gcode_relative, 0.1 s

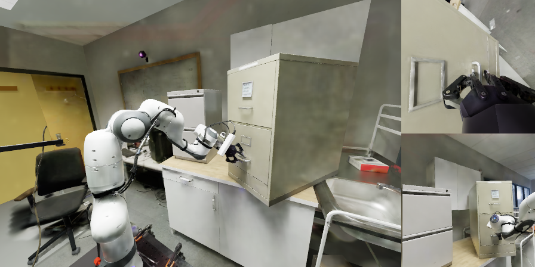R 628 -314 223, 40 -69 -60, -54 35 -76, 34. Camera -176 -551 597, 81 54 -24, 55 -84 -5

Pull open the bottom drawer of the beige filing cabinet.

G91 G1 X0.0 Y0.0 Z0.0 A0.0 B0.0 C0.0 S34.2
